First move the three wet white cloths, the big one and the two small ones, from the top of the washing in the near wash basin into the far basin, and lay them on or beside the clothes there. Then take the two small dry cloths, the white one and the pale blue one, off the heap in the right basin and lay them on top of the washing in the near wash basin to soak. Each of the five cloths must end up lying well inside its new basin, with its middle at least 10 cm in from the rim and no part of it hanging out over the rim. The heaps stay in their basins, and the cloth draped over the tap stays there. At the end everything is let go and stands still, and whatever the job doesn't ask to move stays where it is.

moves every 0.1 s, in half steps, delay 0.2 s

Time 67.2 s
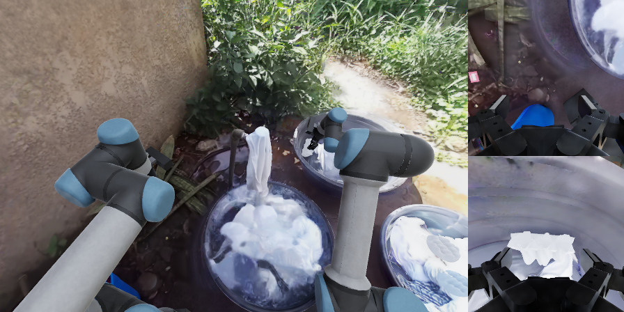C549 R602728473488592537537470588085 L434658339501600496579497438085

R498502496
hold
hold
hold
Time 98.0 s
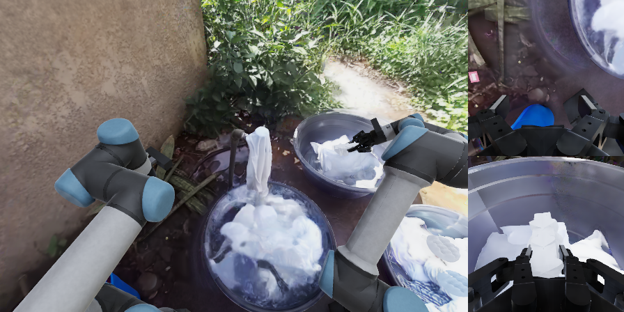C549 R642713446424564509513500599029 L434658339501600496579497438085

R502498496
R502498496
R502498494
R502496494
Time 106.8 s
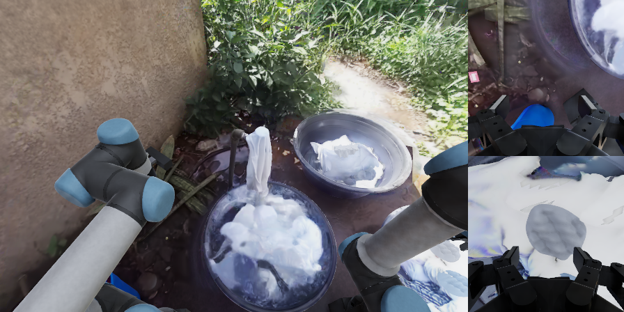C549 R696718324500600500594500466052 L434658339501600496579497438085

R524518507
R516522507
R506526504
R500524502
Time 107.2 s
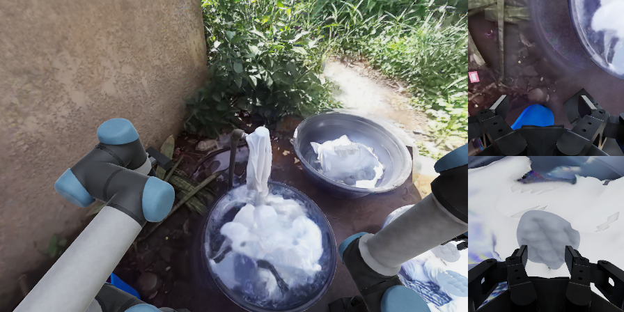C549 R699721325500600500594500466047 L434658339501600496579497438085

R500520502
R500512502500500502460
R498508502500500502460
R498504502500500502460
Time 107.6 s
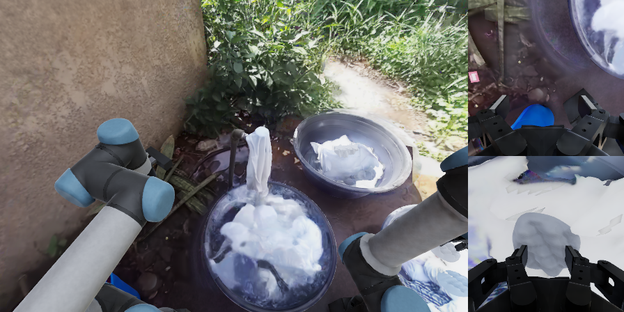C549 R700724325501600500594500466045 L434658339501600496579497438085

R498504502500500502469
R498504502500500502484
R498504502500500502490
R498504500500500500490
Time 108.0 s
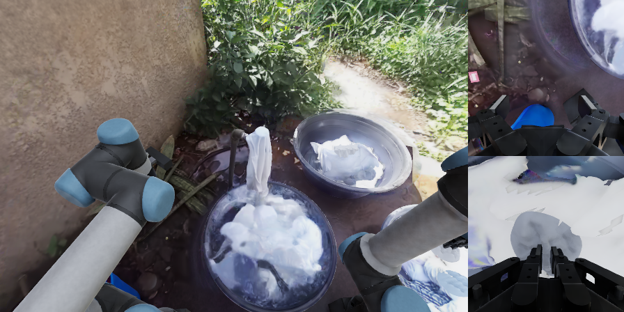C549 R700724325500600500594500466010 L434658339501600496579497438085

R498502500500500500490
hold
hold
hold
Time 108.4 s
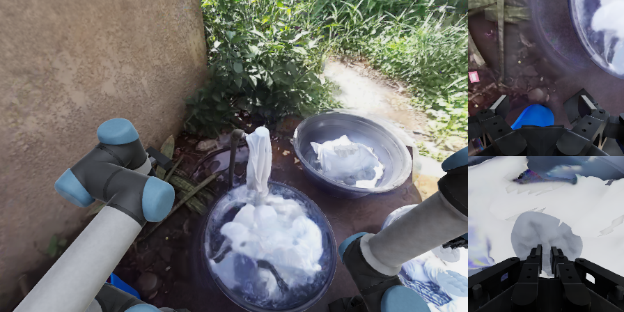C549 R700724325500600500594500466010 L434658339501600496579497438085

hold
R498484500
R496466500
R478444499
R462432500
R442436501500496500490
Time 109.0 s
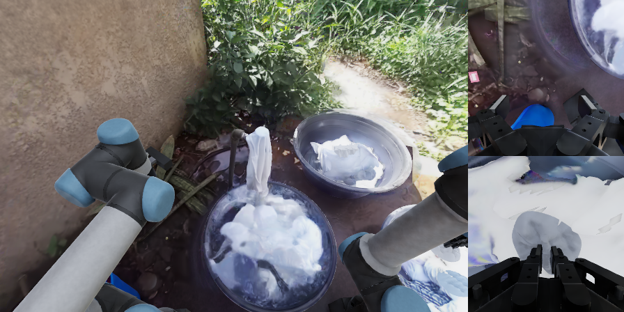C549 R698720325499600500594500465010 L434658339501600496579497438085

R436446501
R456470500
R482486499
R498498500
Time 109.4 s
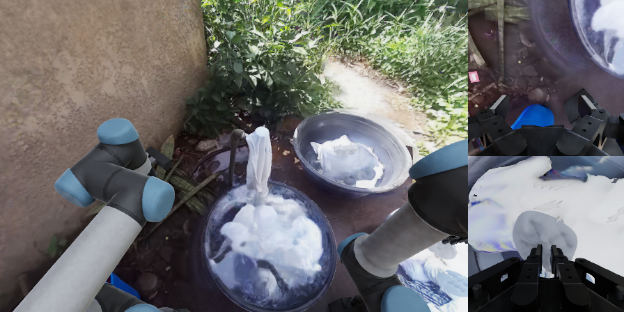C549 R688710325499600500594501467010 L434658339501600496579497438085

hold
hold
hold
R494496508500496500490
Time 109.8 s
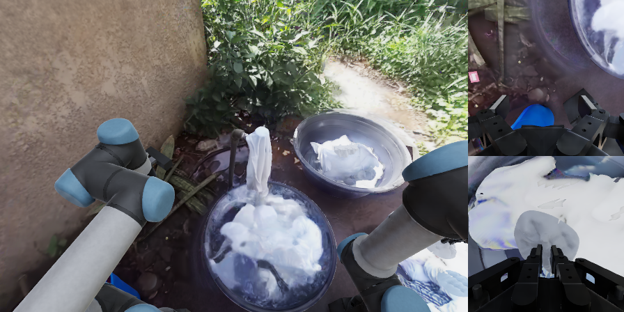C549 R688710325499600500594501467010 L434658339501600496579497438085

R477486525500490500490
R449472549500480500490
R420454572500472498490
R391442588500462498490
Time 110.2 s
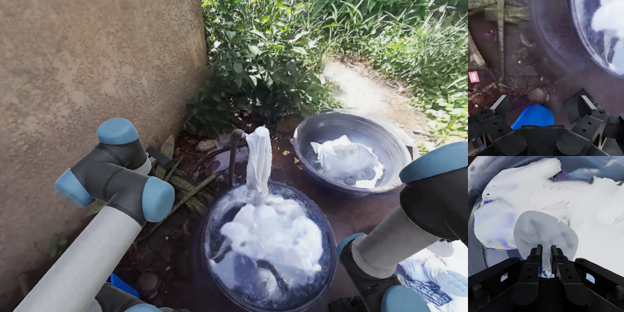C549 R684708329499600500596501472010 L434658339501600496579497438085

R363430593500456498490
R335424587500450500490
R310418574500444500490
R293416553502440500490
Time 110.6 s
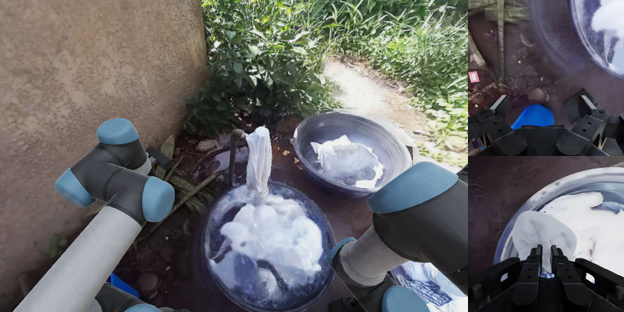C549 R660696345499600499600501499010 L434658339501600496579497438085

R284416527502440498490
R284418497502440498490
R289422469500440498490
R305428444500442500490
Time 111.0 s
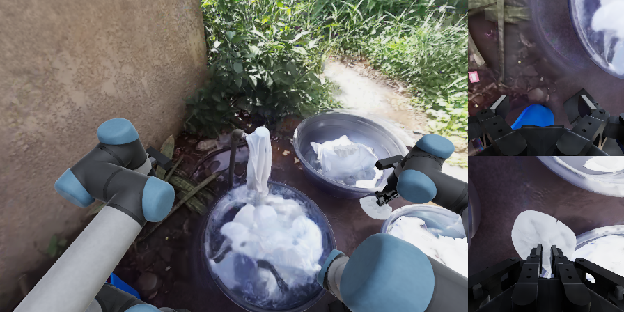C549 R620682351500600500593500536010 L434658339501600496579497438085

R328436427500446500490
R354444416502450500490
R382452416502456500490
R410462421502464500490
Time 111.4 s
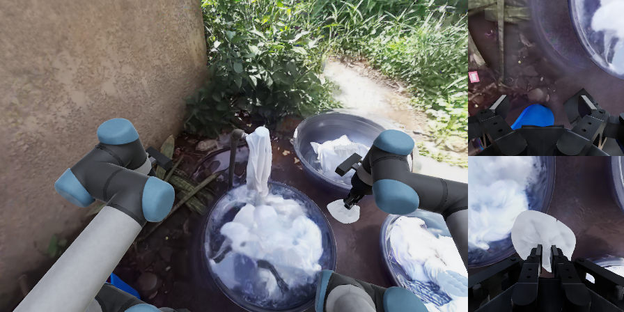C549 R587670338500600499574501567010 L434658339501600496579497438085

R437472437500474500490
R462482460500484500490
R485490485500494500490
R496494498
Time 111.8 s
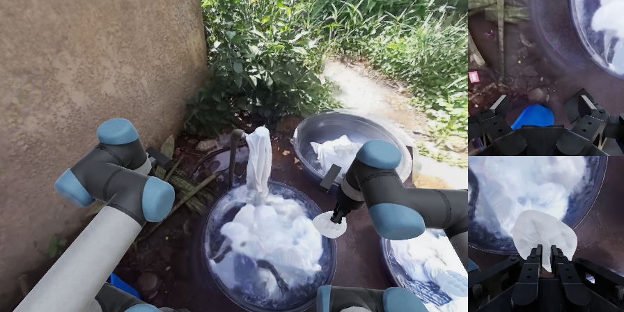C549 R574665326500600499561501579010 L434658339501600496579497438085

R500496502
hold
hold
hold
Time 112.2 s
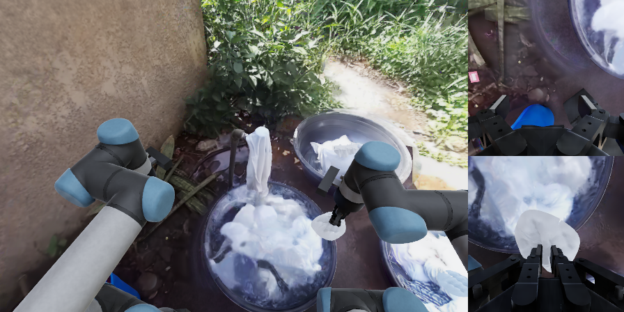C549 R573665326500600499560500580010 L434658339501600496579497438085

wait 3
R494504504500496500490
R475514513500488500490
R449532525500474500490
R418550530500464500490
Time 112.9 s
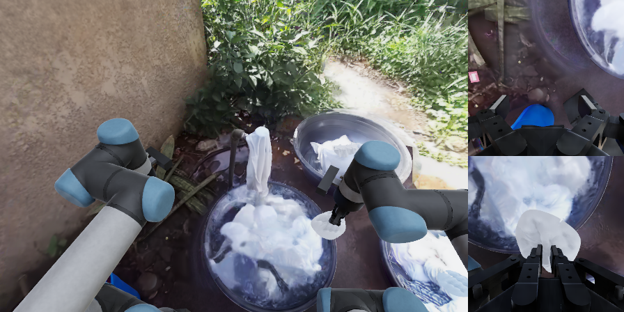C549 R572665327500600500558500581010 L434658339501600496579497438085

R390568526500454500490
R367582511500450500490
R354594492498446500490
R351598470498448500490
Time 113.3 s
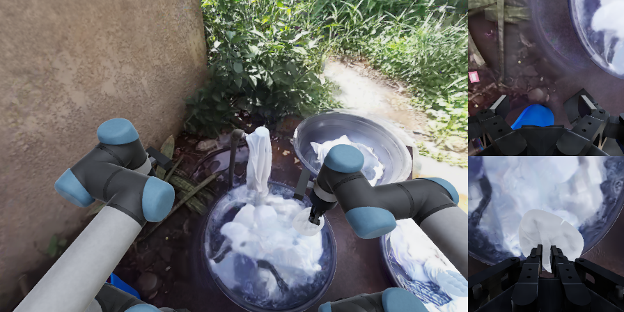C549 R553675332500600501535499594010 L434658339501600496579497438085

R362596453498450498490
R381588442500456498490
R411572443500466500490
R446548459498480500490
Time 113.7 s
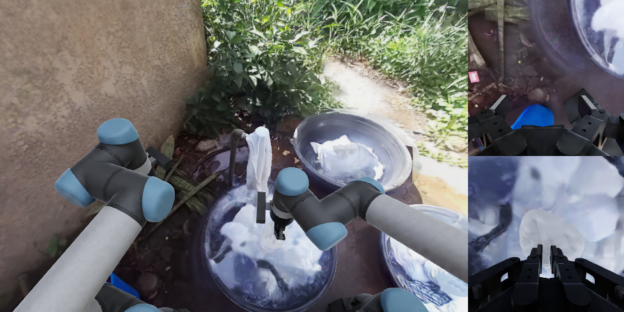C549 R530690327500600500507500600010 L434658339501600496579497438085

R479524479498492500490
R496508494
hold
hold
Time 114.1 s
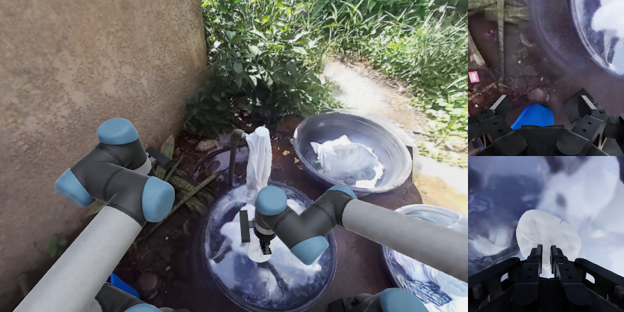C549 R520698320500600500495500600010 L434658339501600496579497438085

hold
hold
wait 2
R502500498500498500516
R502500496500498498516
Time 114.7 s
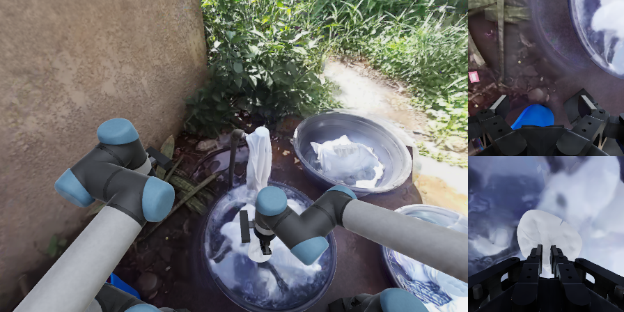C549 R520698320500600500495500600010 L434658339501600496579497438085

R504478496500500498540
R508456498500500500540
R528436501500510500540
R548436503500518500540
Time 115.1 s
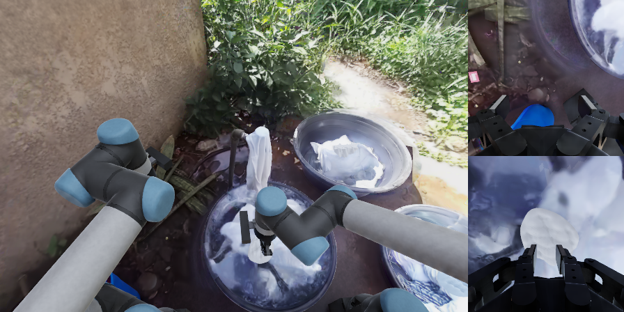C549 R521695320501600500494500600036 L434658339501600496579497438085

R574434504502530500537
R588434505502532502525
R596434505502536500513
R598436503500534500500
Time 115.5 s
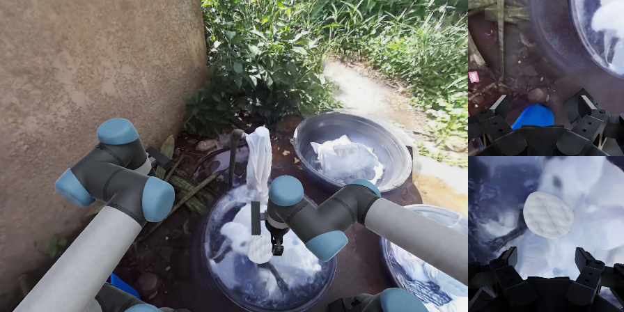C549 R533683320500600500509500600084 L434658339501600496579497438085

R598436503500536500500
R598434503500536500500
R596434505502536500500
R596434503502534500500
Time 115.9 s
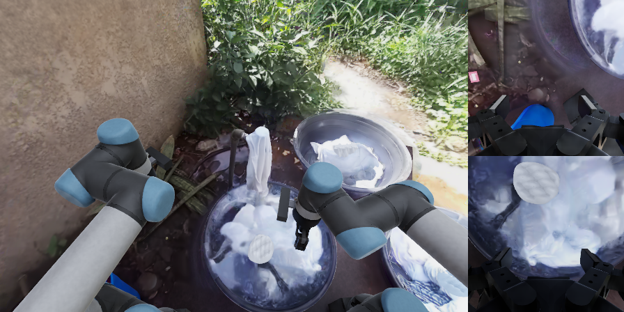C549 R551672320500600499531501595085 L434658339501600496579497438085

R592436503502532500500
R588438503500532500500
R554462503500520500500
R524482503502508500500
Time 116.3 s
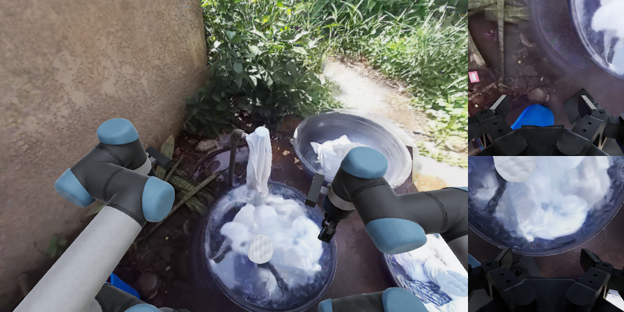C549 R568661320500600499550500586085 L434658339501600496579497438085

hold
hold
hold
hold
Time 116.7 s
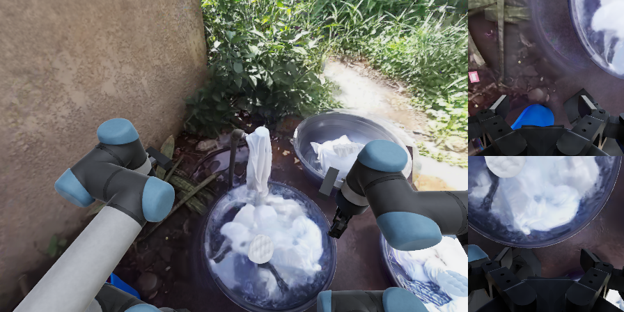C549 R571658321500600500553500585085 L434658339501600496579497438085

R504500504500502500500
R513506517500508500500
R530516534500516500500
R547526551500524500500
R567534562500530500500
R587542569498536500500
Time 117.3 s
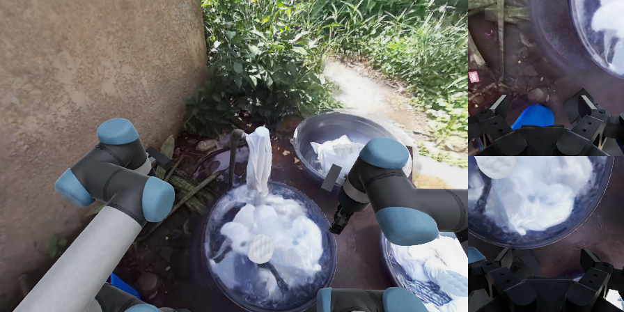C549 R576661326500600500560500580085 L434658339501600496579497438085

R608552572498544500500
R629560567498548500500
R647566556500554500500
R664570541500556500500
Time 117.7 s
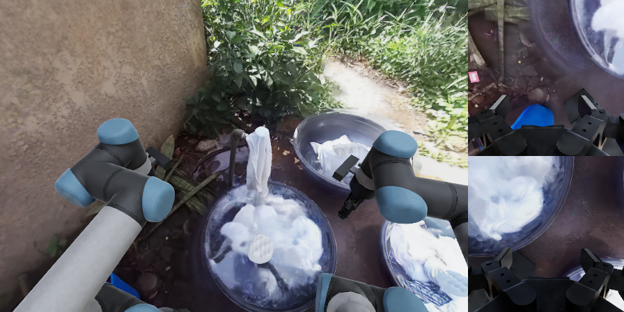C549 R594669339500600500579500561085 L434658339501600496579497438085

R675576521500560502500
R682578498500560502500
R684580474500562502500
R681580449498562500500
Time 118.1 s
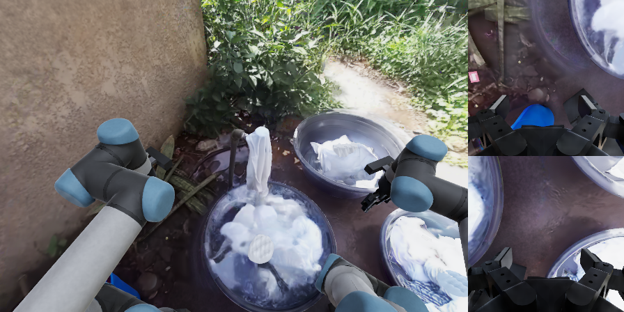C549 R626682344500600500596500528085 L434658339501600496579497438085

R670580429498562500500
R657578410500560500500
R640576395500558502500
R620572386500554502500
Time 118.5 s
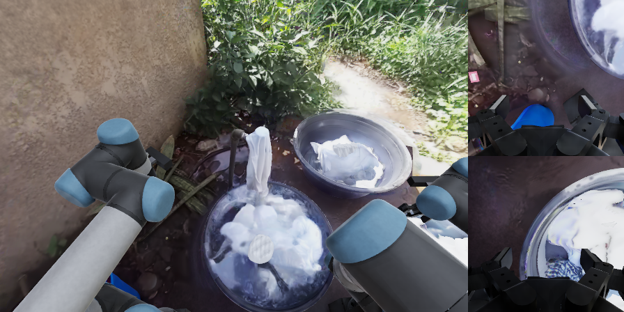C549 R658696332501600500599499489085 L434658339501600496579497438085

R598566383500552502500
R578560386500548500500
R560554393500542500500
R545546406500536500500
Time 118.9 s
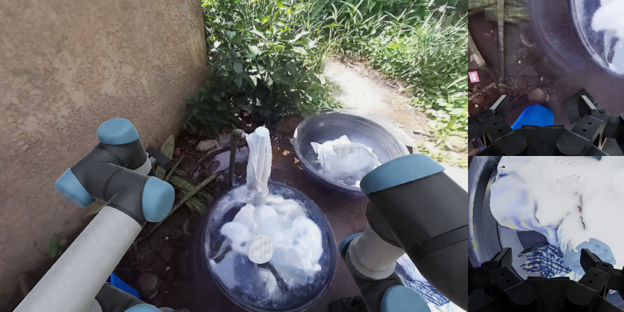C549 R678708311500600500590500456085 L434658339501600496579497438085

R530536421500528502500
R519526441500522502500
R510518464500512502500
R503510484
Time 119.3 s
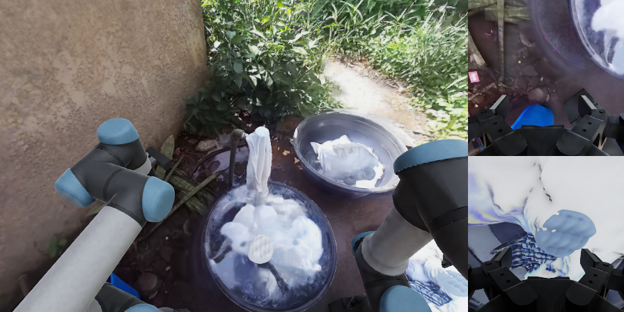C549 R685714297500600500581500441085 L434658339501600496579497438085

R498504496
hold
hold
hold
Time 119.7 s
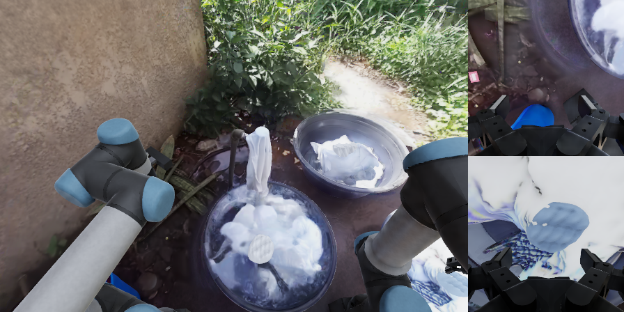C549 R686716294500600500578500438085 L434658339501600496579497438085

R508510502500500500463
R518516503500500500463
R524520503500500500465
R524520503500500500480
R526520505500500500495
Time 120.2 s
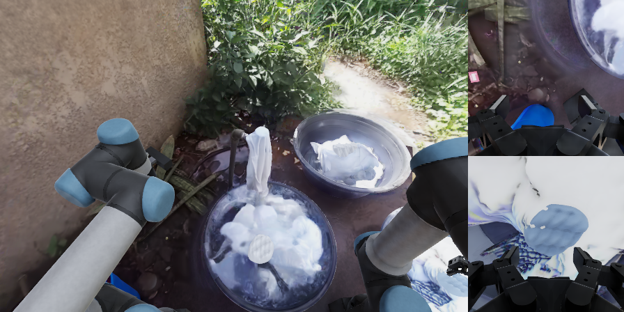C549 R688718294500600500578500438052 L434658339501600496579497438085

R526520505
R518520505
R508524502
R502522502
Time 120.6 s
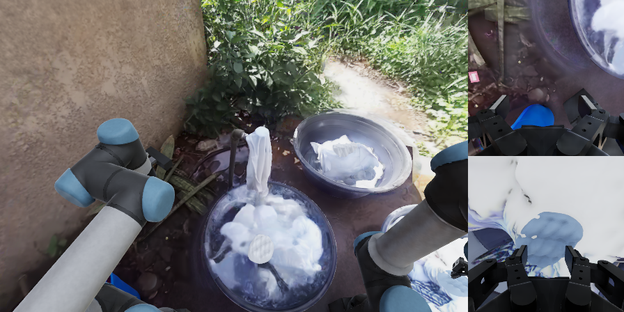C549 R692722295500600500578500438048 L434658339501600496579497438085

R500518502
R500510502500500500460
R500504502500500500460
R500502502500500500460
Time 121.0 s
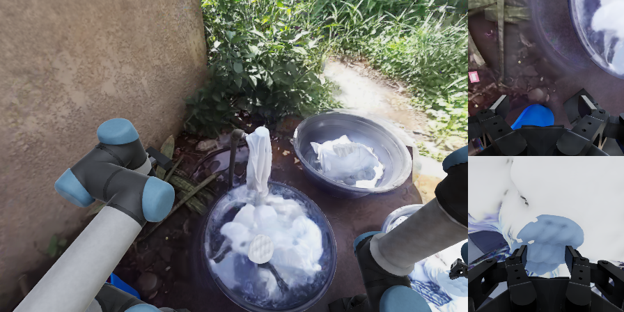C549 R692725295500600500578500438046 L434658339501600496579497438085

R498502502500500500469
R498502502500500500484
R496502502500500500489
R496502502500500502489
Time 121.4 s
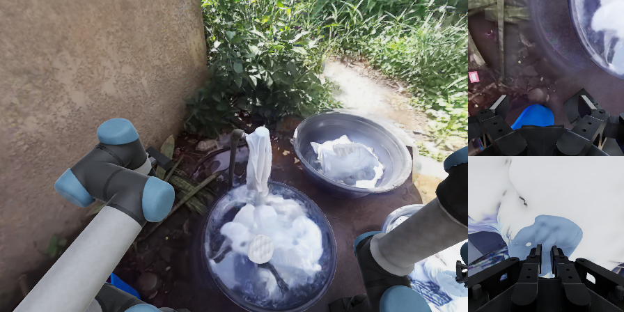C549 R692725295501600500578499437011 L434658339501600496579497438085

R496502502500500502489
R498502502
R498502502
R498504502
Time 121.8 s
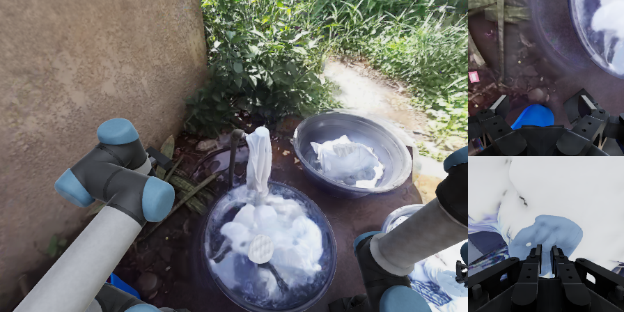C549 R692725295500600500578500437011 L434658339501600496579497438085

R498502502
R492474506
R486444507
R461428518500488500490
R443430527500476500490
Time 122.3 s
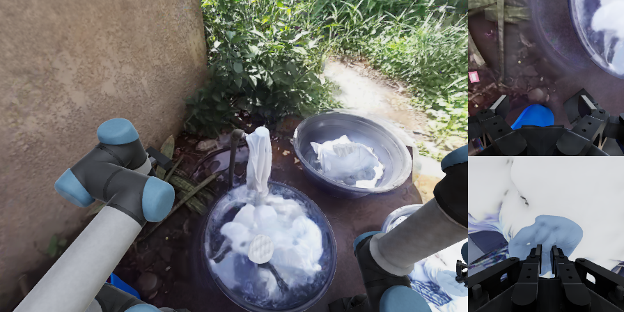C549 R691721295500600500578500437011 L434658339501600496579497438085

R418430540500466498490
R408428543500464498490
R397428547500464500490
R398428545500464500490
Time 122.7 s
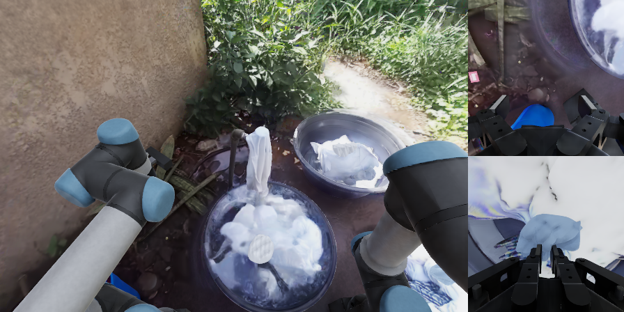C549 R678708301500600500588500452011 L434658339501600496579497438085

R398428545500466500490
R402428545500464498490
R401428547500464500490
R402426545502464500490
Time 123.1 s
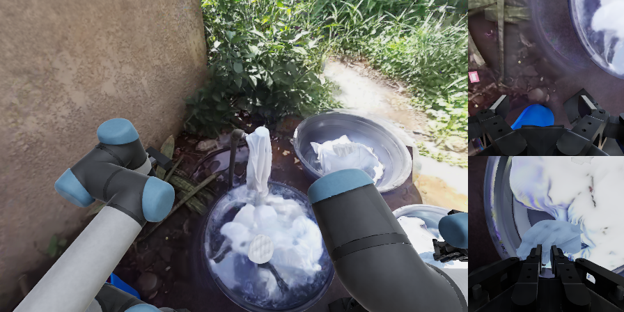C549 R659695309500600500596500472011 L434658339501600496579497438085

R400426545502466500490
R400426545500464498490
R399426547500464498490
R400426545500464498490
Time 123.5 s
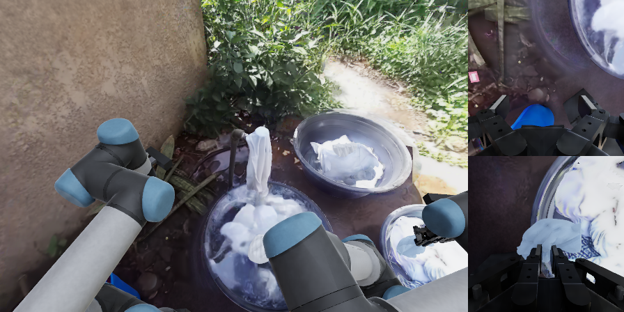C549 R640682317499600500600501495010 L434658339501600496579497438085

R400426545500466500490
R400426545500464500490
R404428543500466500490
R408434541502468500490
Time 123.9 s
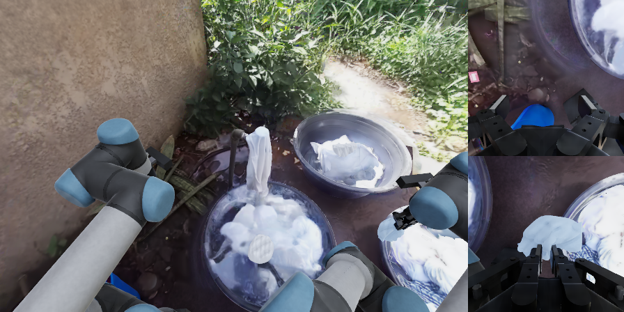C549 R622669325500600500598500517010 L434658339501600496579497438085

R445460525500482500490
R477482511500492500490
hold
hold
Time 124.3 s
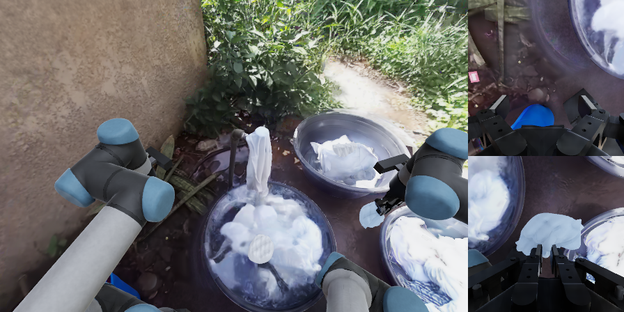C549 R610660330500600500595500531010 L434658339501600496579497438085

hold
hold
R496502504500498500490
R485510513500490500490
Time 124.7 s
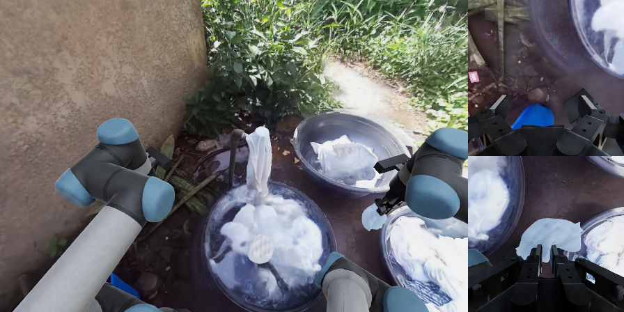C549 R610660330500600500595500531010 L434658339501600496579497438085

R469524526500478500490
R448538537500468500490
R428552542500460500490
R408560543500452500490
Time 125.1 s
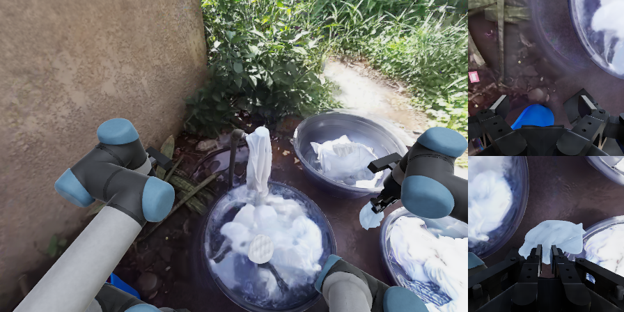C549 R605663334500600500591500541010 L434658339501600496579497438085

R388570536500446500490
R370576525498444500490
R359580509498442500490
R354582492498442500490
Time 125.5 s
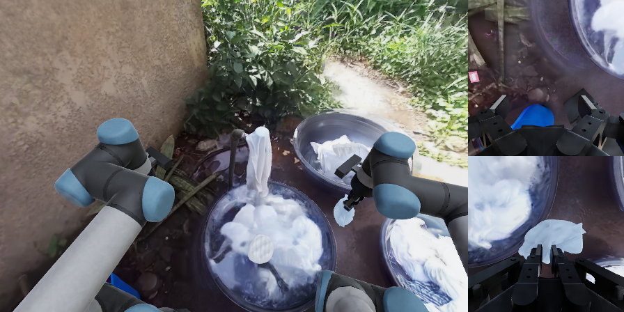C549 R586675342500600501573500568010 L434658339501600496579497438085

R357580472500444500490
R366576459500448500490
R382566450500454500490
R404556451500462500490
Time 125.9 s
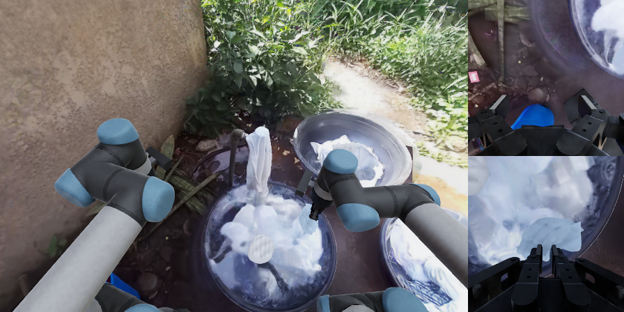C549 R560689338500600500544500590010 L434658339501600496579497438085

R430544456500470500490
R458530470498482500490
R481514483498492500490
R496506494
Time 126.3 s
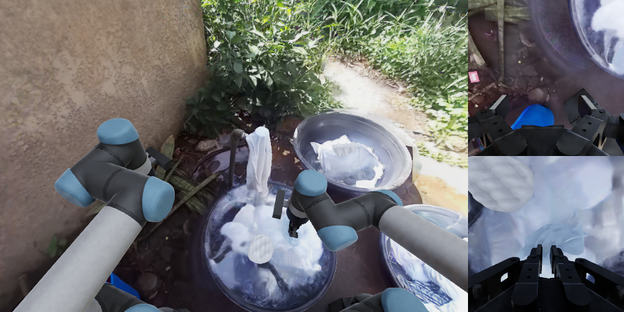C549 R545697331500600500525500597010 L434658339501600496579497438085

hold
hold
hold
hold
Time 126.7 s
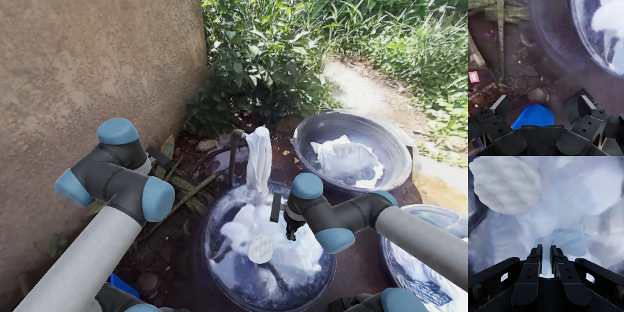C549 R545698330500600500524500597010 L434658339501600496579497438085

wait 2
R500498498500500500515
R500496498500500498515
R502478498500500498540
R502458498502500500540
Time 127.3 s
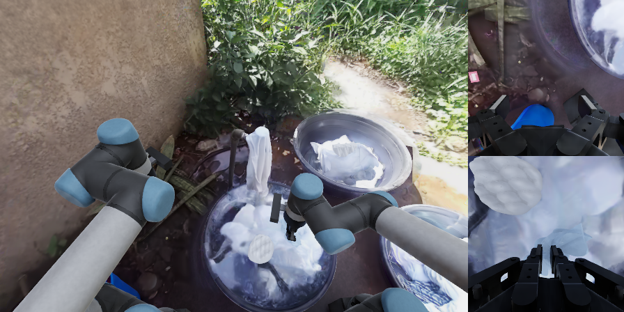C549 R545698330500600500524500597019 L434658339501600496579497438085

R524434495502500500540
R546420494502500500540
R568416494500500500537
R575420492500500502525
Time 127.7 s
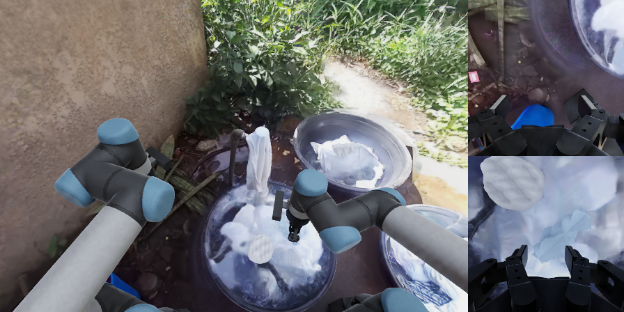C549 R549688329501600500524500597059 L434658339501600496579497438085

R579424490500500500513
R579424490
R577426492
R573430492
